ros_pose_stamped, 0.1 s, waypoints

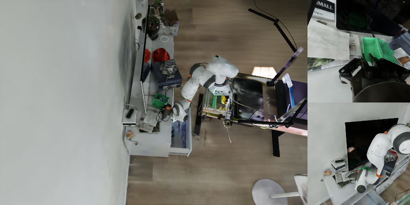R 477 302 533, 74 -41 -53, -21 -89 40, 22. Camera 308 1256 2320, 13 -49 -87, -97 -25 0
pose: {position: {x: 0.4768, y: 0.3025, z: 0.5331}, orientation: {x: 0.875, y: -0.006, z: 0.424, w: 0.232}}
gripper: {position: 0.0225}

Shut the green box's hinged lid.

pose: {position: {x: 0.4871, y: 0.3067, z: 0.5286}, orientation: {x: 0.876, y: -0.013, z: 0.430, w: 0.216}}
